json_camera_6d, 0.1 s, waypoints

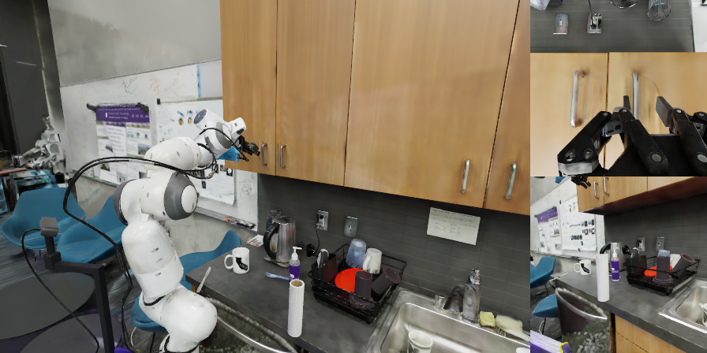R -50 -108 1296, 57 35 74, -76 -13 64, 41. Camera 794, 0 -98 -22
{"arm": {"position": [-0.050, -0.108, 1.296], "rotation": [-0.319, 0.928, -0.191, -0.755, -0.127, 0.643], "gripper": 0.041}}

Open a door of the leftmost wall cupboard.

{"arm": {"position": [-0.022, -0.096, 1.331], "rotation": [-0.329, 0.926, -0.182, -0.753, -0.141, 0.643], "gripper": 0.040}}
